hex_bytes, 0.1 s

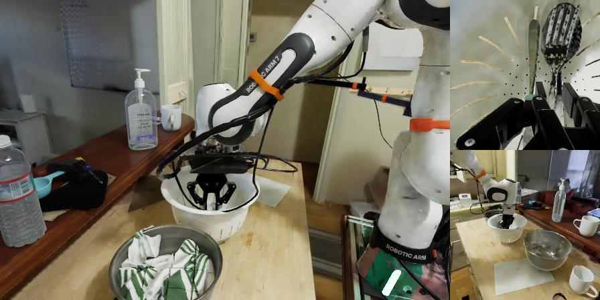R -20 434 592, 1 98 -17, -100 -1 -9, 26. Camera 511, 2 38 92, 100 -5 0

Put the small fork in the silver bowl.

7FF8128027F080080EBDF
